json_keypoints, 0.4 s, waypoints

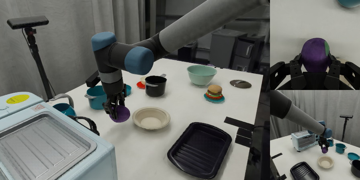R 704 2 86, 1 -17 -98, 8 -98 17, 51. Camera 334 492 491, 45 -76 -46, -87 -50 -3
{"arm": {"points": [702.8, 23.2, 204.1, 700.8, 37.3, 79.8, 706.6, -32.5, 92.1]}}

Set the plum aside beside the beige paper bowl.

{"arm": {"points": [726.3, 50.8, 166.3, 721.7, 77.9, 39.7, 736.1, -17.5, 56.6]}}
